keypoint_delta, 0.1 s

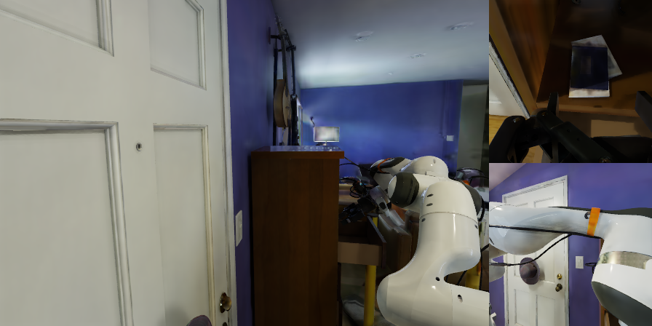R 436 439 1221, -82 57 11, 14 1 99, 78. Camera 106, 0 13 99, 100 3 0

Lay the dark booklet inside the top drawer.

R499500502501502504500501495
